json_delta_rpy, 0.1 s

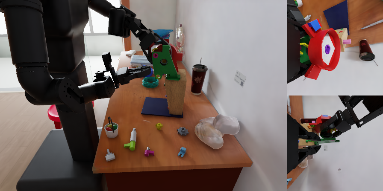R 355 -41 249, 97 -8 24, -8 -100 -1, 16. L 439 -3 281, 62 -43 -66, 67 -14 73, 70. Camera 307 -780 552, 3 86 -51, 100 -4 -1

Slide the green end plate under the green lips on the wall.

{"right": {"position": {"x": 1.3, "y": -3.2, "z": 0.8}, "rotation": {"roll": -0.2, "pitch": -0.1, "yaw": 0.3}, "grip": 0.15}, "left": {"grip": 0.31}}
